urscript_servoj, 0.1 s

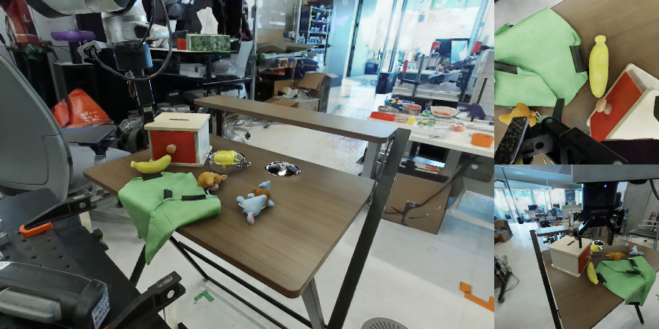R joints 14 29 15 -114 -22 142 63, 543 290 142, 6 -7 -100, 30 95 -4, 88. Camera 239 -348 323, 66 64 -40, 71 -71 3
servoj([0.2451, 0.5116, 0.2705, -1.9850, -0.3920, 2.4837, 1.0934])
rq_move(2)

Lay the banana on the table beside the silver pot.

servoj([0.2536, 0.4948, 0.2677, -2.0296, -0.4402, 2.5484, 1.0729])
rq_move(0)
